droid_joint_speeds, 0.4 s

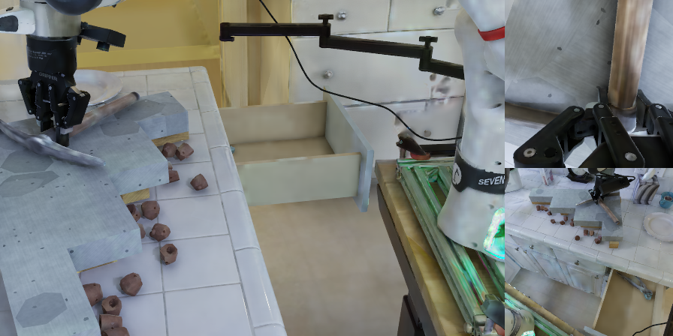R joints 9 32 -19 -90 22 124 -73, 710 -46 94, 10 14 -99, -81 59 0, 31. Camera 449 866 569, -5 -86 -51, -100 6 0

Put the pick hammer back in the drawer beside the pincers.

[0.01, -0.07, -0.05, 0.04, -0.02, -0.12, 0.01, 1.00]
